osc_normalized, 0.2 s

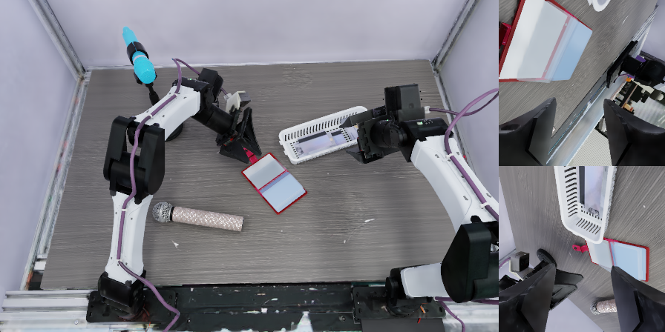R 347 -210 175, 56 19 -80, -76 -27 -59, 54. L 357 24 96, -20 -77 -61, -7 -61 79, 50. Camera -166 14 960, 49 2 -87, -1 -100 -2

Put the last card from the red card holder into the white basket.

[-0.036, -0.018, 0.017, 0.002, 0.002, -0.008, -0.41, -0.002, 0.004, 0.017, 0.000, 0.000, 0.000, -0.40]
